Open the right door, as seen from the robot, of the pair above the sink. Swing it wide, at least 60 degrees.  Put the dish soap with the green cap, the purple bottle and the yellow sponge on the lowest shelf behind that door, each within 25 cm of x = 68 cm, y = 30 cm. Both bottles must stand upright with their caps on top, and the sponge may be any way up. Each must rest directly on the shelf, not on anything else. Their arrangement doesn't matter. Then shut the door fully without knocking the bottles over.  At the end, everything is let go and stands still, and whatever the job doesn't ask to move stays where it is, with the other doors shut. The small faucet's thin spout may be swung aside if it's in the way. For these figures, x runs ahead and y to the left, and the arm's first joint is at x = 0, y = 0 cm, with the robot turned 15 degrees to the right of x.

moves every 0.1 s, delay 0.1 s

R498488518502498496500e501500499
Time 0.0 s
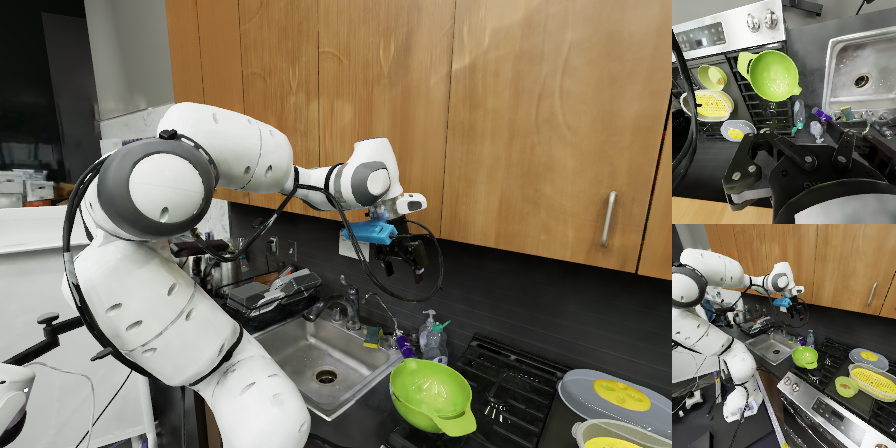C512 R543575440526596507439511579089e442509348

R487456564509492485500e504499498
R457410626521484473500e508498496
R457419612518486477500e508498496
R411391639527480476500e511497497
R435423594519486484500e510497500
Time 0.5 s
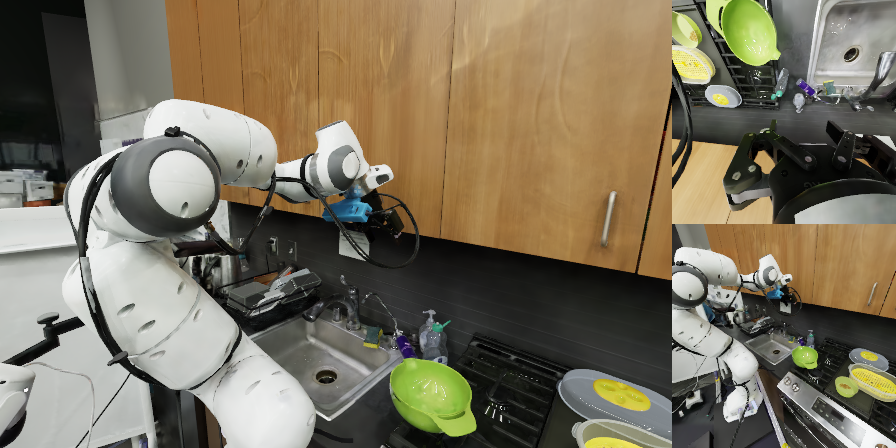C512 R532555469544585528431512572089e442509346

R395399610529479484500e513496501
R424429575521485490500e512496503
R393416579525480491500e513496503
R426443551517487495500e510496505
R430448542515488497500e509496506
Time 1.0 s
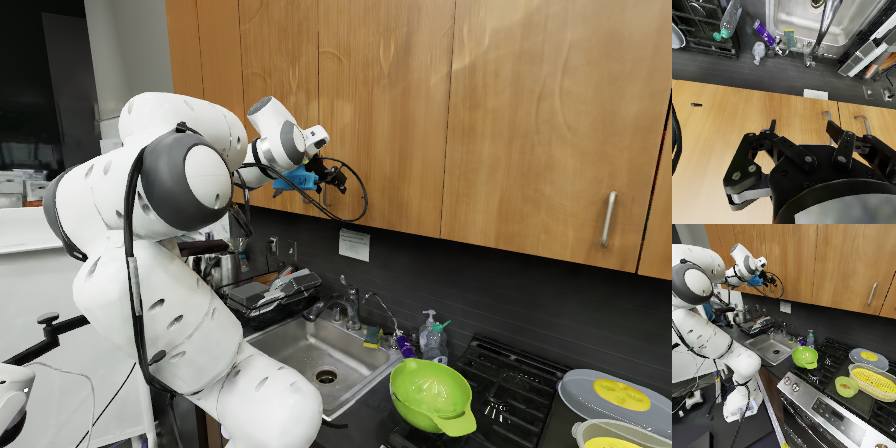C512 R495523500546562563417505556089e444509344

R461469525509493499500e508497506
R482481517506496500500
R496490511503498500500
R501494509
R501495507
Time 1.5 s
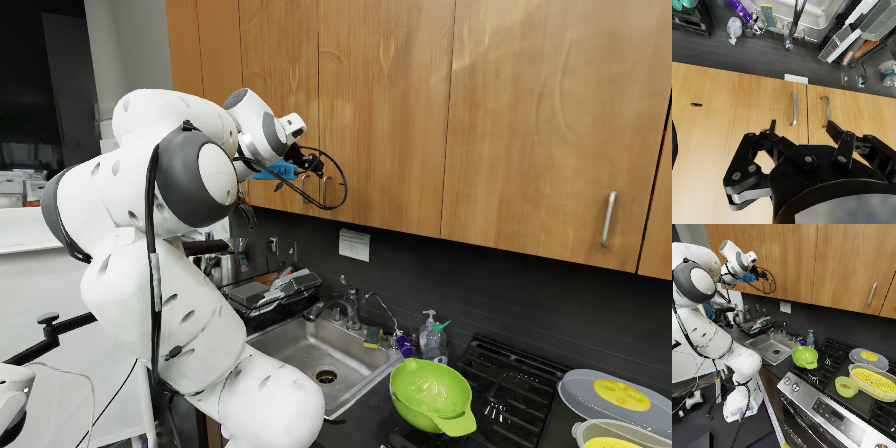C512 R481514507541555572413501549089e445508345

R501494506
R500495505
R500496503
R499498502
hold
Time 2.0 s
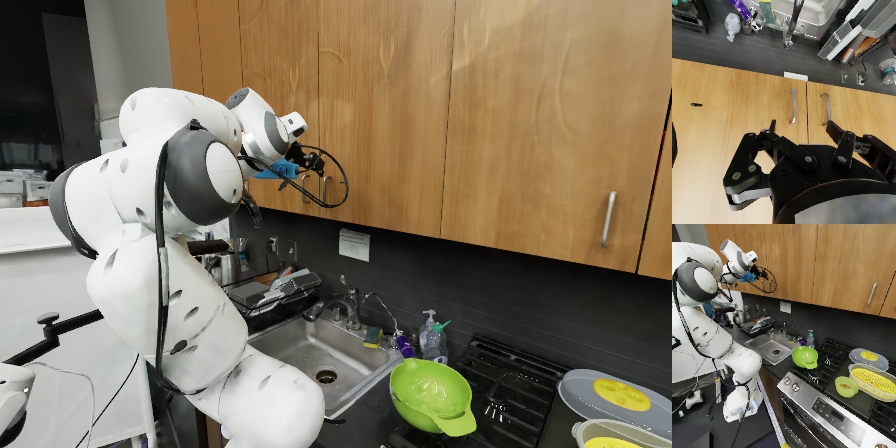C512 R481513508541554573413500549089e446508346

hold
hold
hold
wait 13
R506508507500501500460
R511516516500501500460
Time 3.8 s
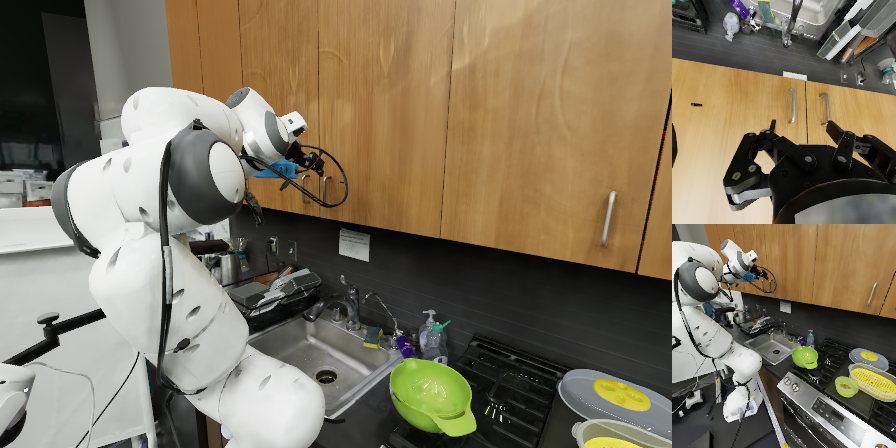C512 R481513509541554573413500549088e447508347

R517524526500500500460
R521529534500500500470
R519527534500500500486
R517523533501500500494
R513517529
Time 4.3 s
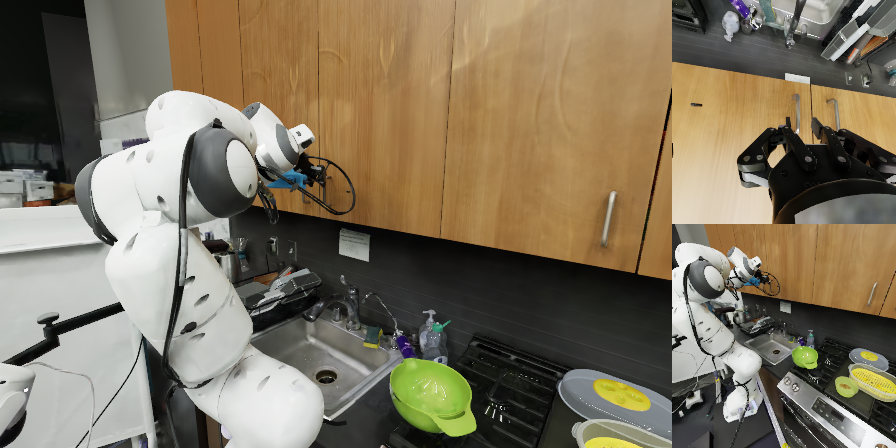C512 R487523517541555572413501549042e450506353

R509509522
R507504518
R506501515
R506501515
R506502515
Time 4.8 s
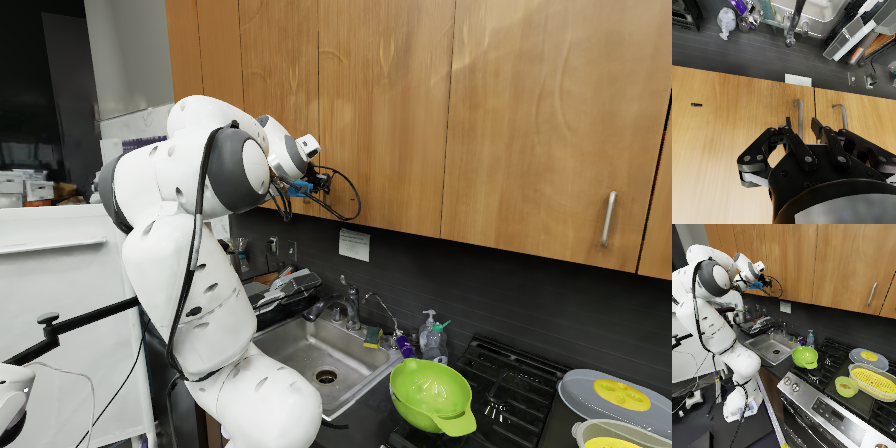C512 R489527521542555573413501549042e452506358

R505501514
R505501514
R505500514
R505499513
R505500514
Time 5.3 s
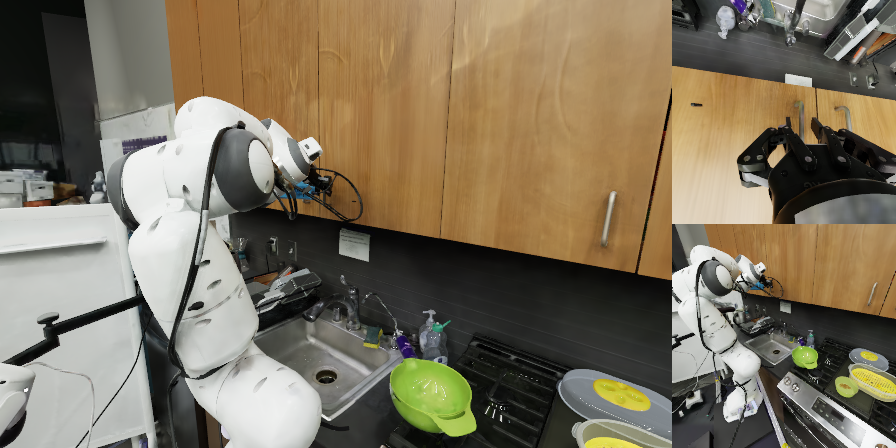C512 R491529523542555572413501549042e453505360

R505501514
R505500513
R504499512501499501460
R503497510501499501460
R502496509501499501460
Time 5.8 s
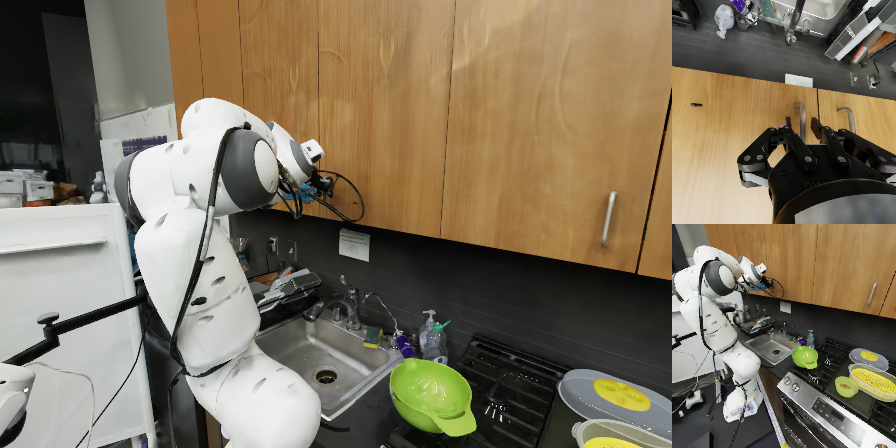C512 R492530525542555572413501549026e454505362

R502496508501499500474
R503496506501500500489
R504496506501500500490
R504496506501500500490
R504496506
R504496506
R504496506
R504496506
R504496506
R504496506
R504496506
R504496506
R504496506
R504496506
R504496506
R504496506
R498496498501502500490
R492496489501504500490
R486496481501506500490
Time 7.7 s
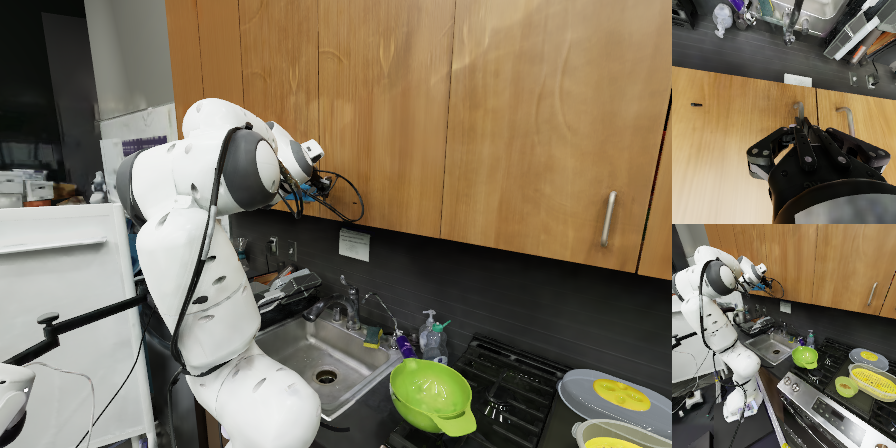C512 R491530526541555573413500549011e453505361

R481496472500508500490
R475496461500510500490
R471496452500511499490
R474496456501510499490
R475496453501510499490
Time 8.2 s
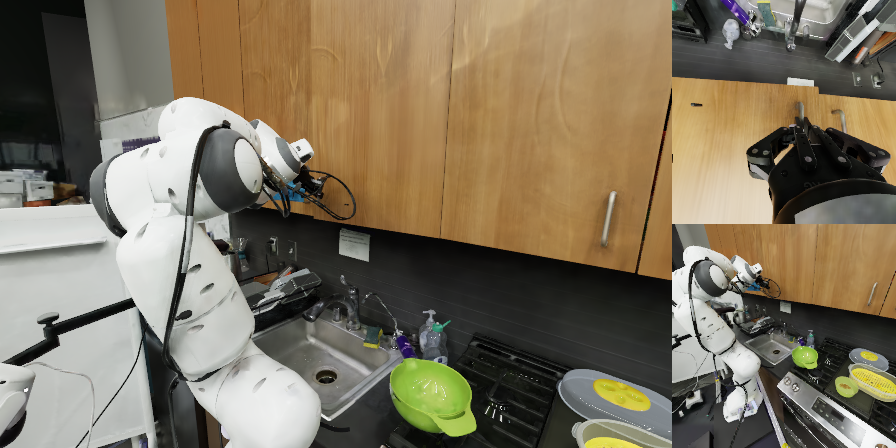C512 R486530518547556569417500556011e448506356

R476496450501511500490
R479497454501510500490
R481497450501510500490
R482497448501511500490
R484497451501510501490
